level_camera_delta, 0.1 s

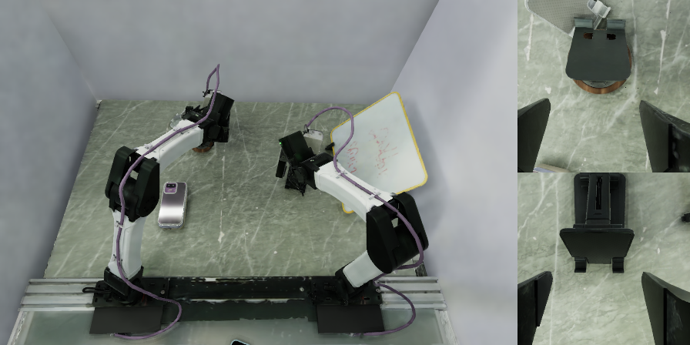R 164 846 513, 16 77 62, 97 0 -25, 86. L -150 837 661, -24 67 70, 97 24 11, 86. Camera 954, 3 85 52, 100 -4 0

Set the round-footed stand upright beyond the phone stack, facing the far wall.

R500500500500500500501 L500506509500502500501
